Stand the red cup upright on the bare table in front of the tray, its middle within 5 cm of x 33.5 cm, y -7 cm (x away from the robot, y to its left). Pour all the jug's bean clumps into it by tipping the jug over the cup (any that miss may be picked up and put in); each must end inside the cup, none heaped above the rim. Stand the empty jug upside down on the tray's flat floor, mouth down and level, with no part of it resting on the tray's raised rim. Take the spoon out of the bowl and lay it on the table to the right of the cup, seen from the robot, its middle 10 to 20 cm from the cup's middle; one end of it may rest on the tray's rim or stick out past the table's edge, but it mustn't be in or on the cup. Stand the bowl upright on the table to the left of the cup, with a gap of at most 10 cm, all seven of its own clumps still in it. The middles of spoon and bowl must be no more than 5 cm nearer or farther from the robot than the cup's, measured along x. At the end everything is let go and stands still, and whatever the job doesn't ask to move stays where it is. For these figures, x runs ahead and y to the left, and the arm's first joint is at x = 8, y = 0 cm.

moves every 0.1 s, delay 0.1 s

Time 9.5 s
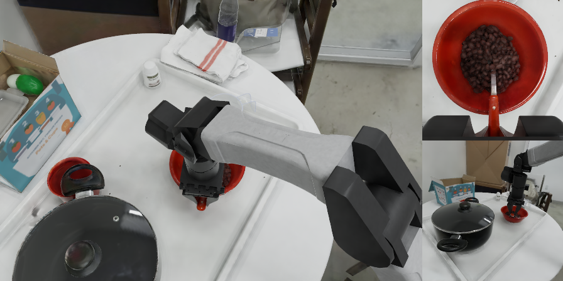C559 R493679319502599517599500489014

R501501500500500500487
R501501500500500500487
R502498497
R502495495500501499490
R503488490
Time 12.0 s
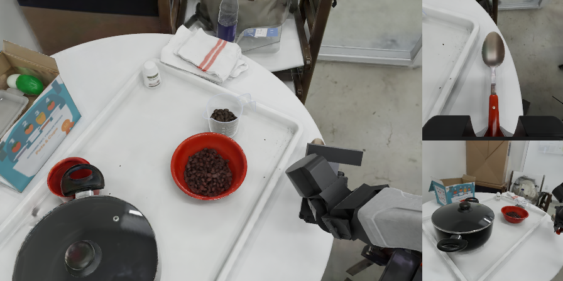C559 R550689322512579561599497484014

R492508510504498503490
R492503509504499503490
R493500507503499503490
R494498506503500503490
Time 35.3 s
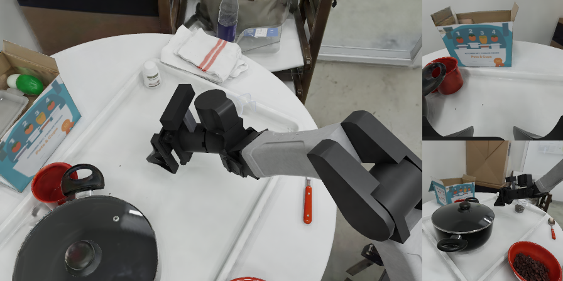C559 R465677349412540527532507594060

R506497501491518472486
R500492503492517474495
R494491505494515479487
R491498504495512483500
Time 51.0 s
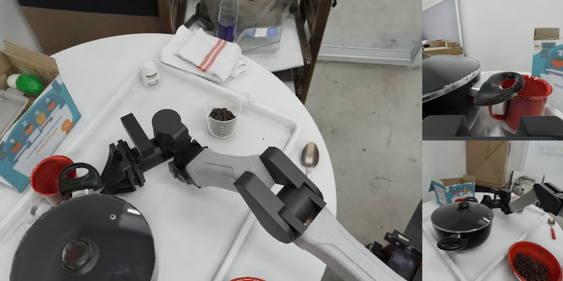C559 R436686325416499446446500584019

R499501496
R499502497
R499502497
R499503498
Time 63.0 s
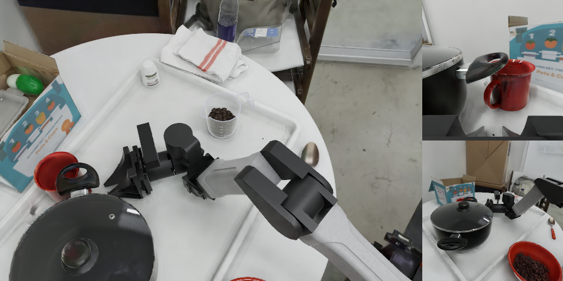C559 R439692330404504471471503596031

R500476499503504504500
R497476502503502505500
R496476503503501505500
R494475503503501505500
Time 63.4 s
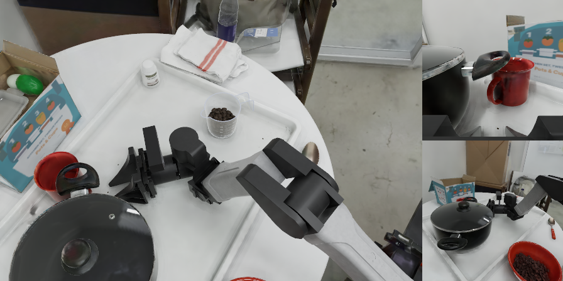C559 R442692329403505475475504597036

R494476503503501505500
R495476503503501505500
R495477502503500505500
R495478501503500504500
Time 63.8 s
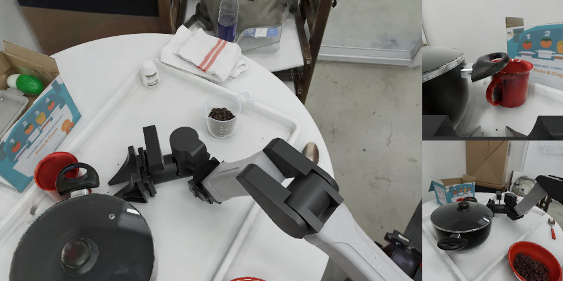C559 R441691330403504475475503597036

R496484501502500503500
R498492500
hold
R501506499
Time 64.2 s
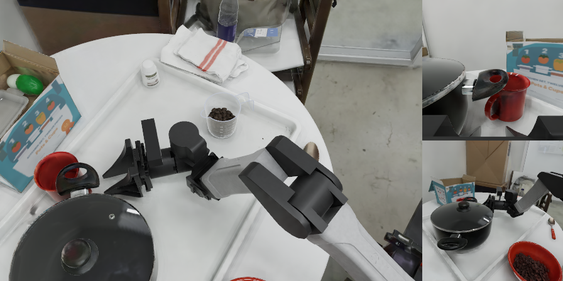C559 R440684330403500475475499597036

R501507499
R501507499
R501507499
R501506499
R501506499
R501506499
R501506499
R501506499
R501506499
R501505499
R501505499
R501505499
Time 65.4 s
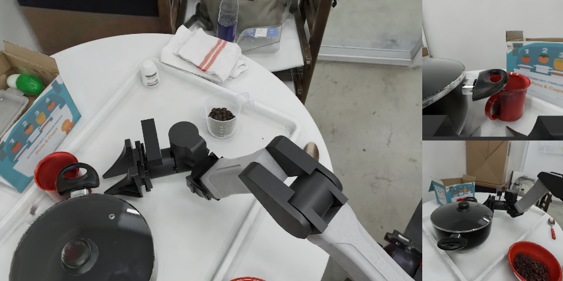C559 R440685330403501475475499597036

R501504499
R500503500
R500503500
R500502500
R500502500
R499503498500499500500
R498503497499498500500
R495504494499495500496
R491504493499493500500
R487502492499492501494
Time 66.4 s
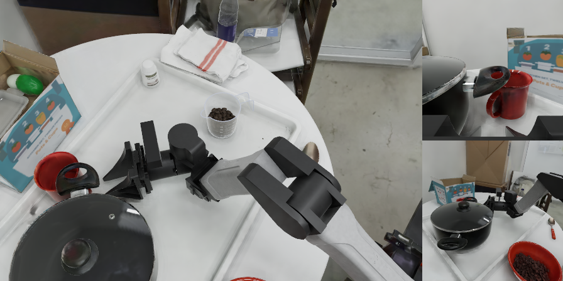C559 R439686329403501474474500597032

R484500490499491501500
R484499491499493502500
R485499492499494501500
R488499493499496500500
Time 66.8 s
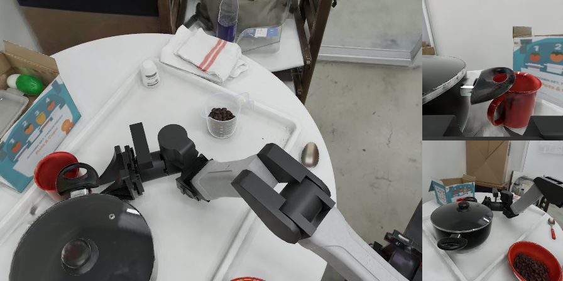C559 R434687327405500469469500595029

R489499495
R491498496
R491497498500499501500
R494498498
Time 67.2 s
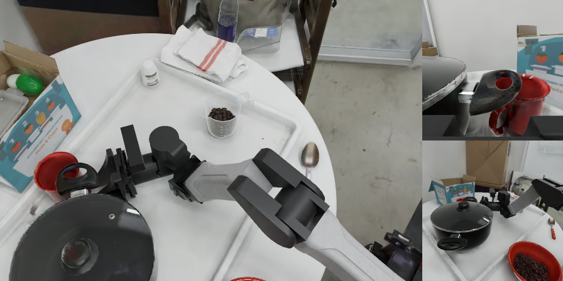C559 R431687325406500467467501594029

R495498499
R496498500
R497498501
R497498501
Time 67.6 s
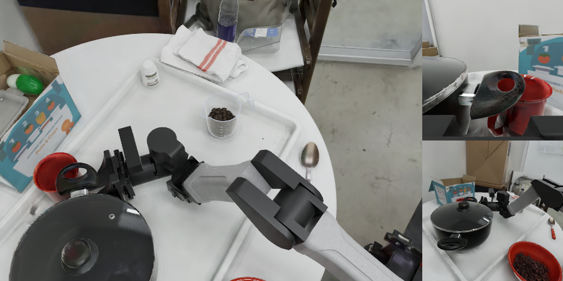C559 R430687325406500466466501594029

R498498501
R498497501501499501471
R498497501501499501471
R499498500500499501483
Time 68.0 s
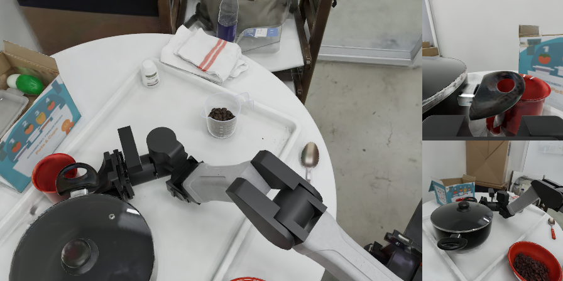C559 R430687324406500465465500594016

R499499502500501501488
R500499502500501500488
R500499502501501500489
R500499502
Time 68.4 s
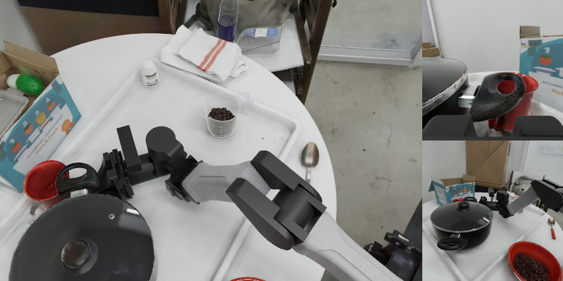C559 R430687324406499465465501594012

R500500502
R500500501
hold
R500500501500501500522
R500500501500501500522
R500500501500501500521
hold
R501500497
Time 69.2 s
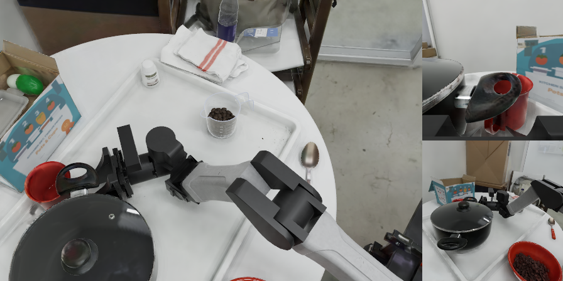C559 R430687325406499467467501594034

R501500497
R501500497
R501500497
R500500497500498500500
R499500497499497501500
R497499497499497501500
R494500498498496502500
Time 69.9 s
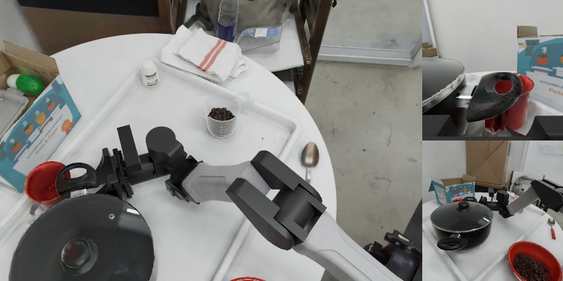C559 R430687325406499466466500594034

R492500502498497502500
R491502504498497501500
R493503507498499500500
R495504510498501498500
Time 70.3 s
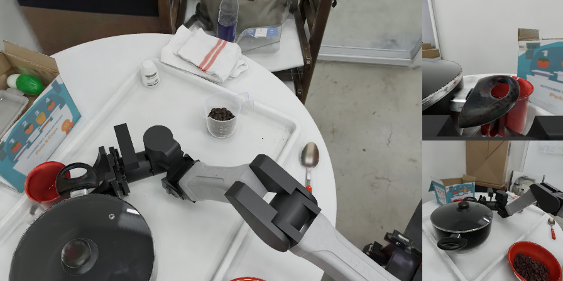C559 R427687326407497464464499593034

R498504513498502498500
R499504516499503497500
R499503517499504498500
R501503519500504498500
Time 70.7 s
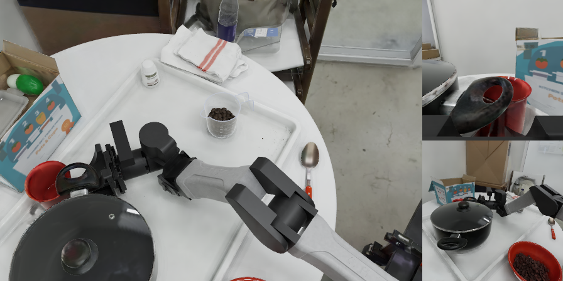C559 R426687327407498463463500593034

R502503520500505499500
R503503521500505499500
R503503519500505499500
R503503517500505500500
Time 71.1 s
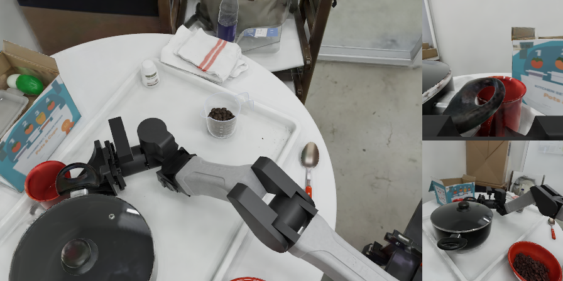C559 R425686329407499464464501593034

R502503515500504500500
R502502513500504500500
R502502513500504500500
R502502513500504500500
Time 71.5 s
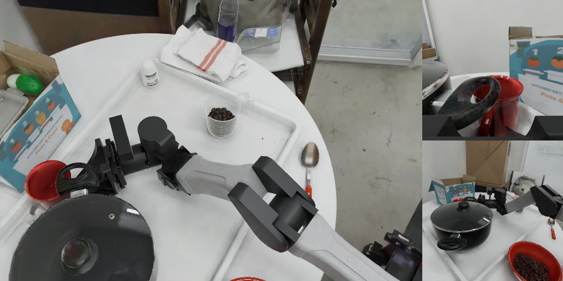C559 R426687330406499465465501594034

R502502512500503500500
R502502511501503500500
R502502508
R501501504
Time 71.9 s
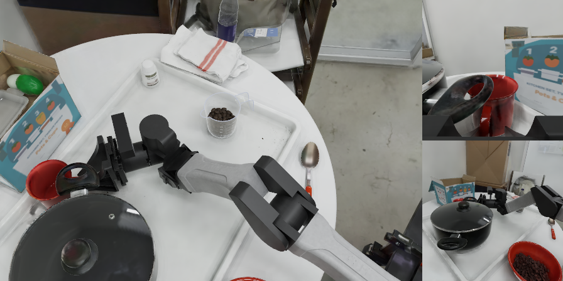C559 R426687333405499468468500595034

hold
R499501497
R499500497
R499500497
R499500497
R499500498
R499500498
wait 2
R500499498
R500499497500500501493
R500499496500501501493
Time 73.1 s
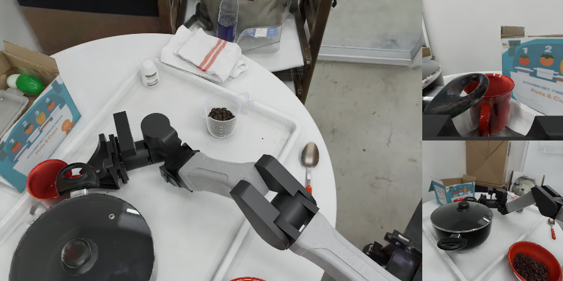C559 R426687334405500469469500595031

R500499495500501501493
R500499493
R499493494500500501495
R498489494
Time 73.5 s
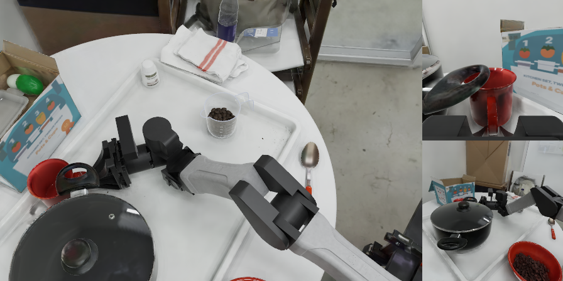C559 R427691333405501470470502595020

R497485496502500503479
R497483497502500503479
R496482497502500503491
R497482497502500503491
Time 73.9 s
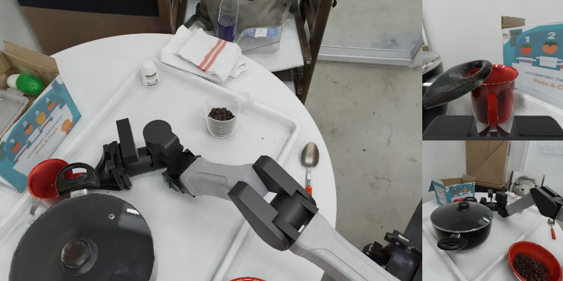C559 R427692333405501470470502595010

R497482498501499502491
R496483498
R496483499502499503491
R497484501502499503491
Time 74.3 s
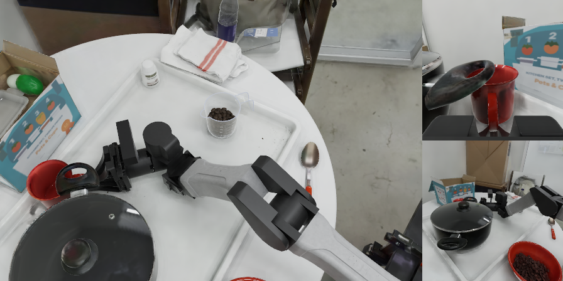C559 R427692332404501470470502595010

R498484502
R499487503
R499491502
R500493502
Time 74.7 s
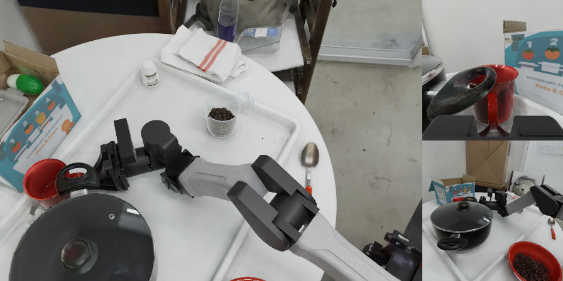C559 R427690332405501470470501595010

R500493502
R500493502
R499493501
R499493501
R499493500
R499493500
R499493500
R499494500
R499494500
R499494500
R499495501
R500495501
R502498503502500501491
R505502504
R510502508502502500491
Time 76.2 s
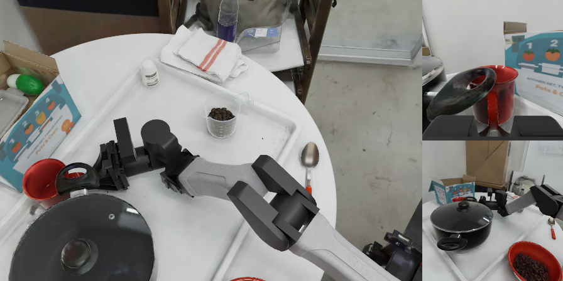C559 R427689332405500470470501595010

R514503512502503499491
R520502517503506499491
R524501522503508499491
R530501525503511498491
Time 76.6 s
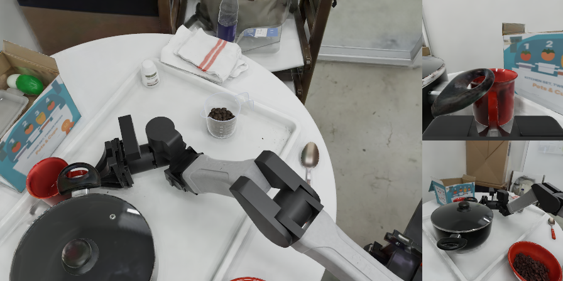C559 R430688333404501470470501596010

R534502527503513498491
R537504525502515496491
R538504525502517496491
R539507522502518495491
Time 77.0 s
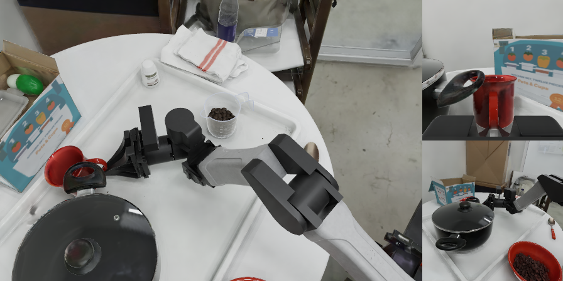C559 R439685339402503479479501598010

R540511520502518494491
R540516516502517494491
R540521513501517493491
R534528509500514493491
